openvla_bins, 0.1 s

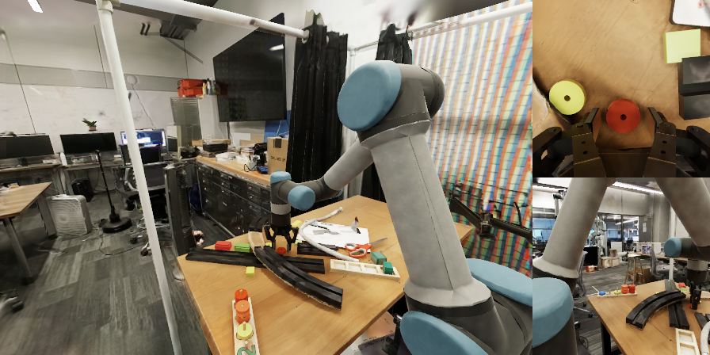R 61 277 864, 3 97 25, 96 4 -27, 48. Camera 512, -3 -97 -25

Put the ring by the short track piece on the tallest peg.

128 128 128 128 128 128 145
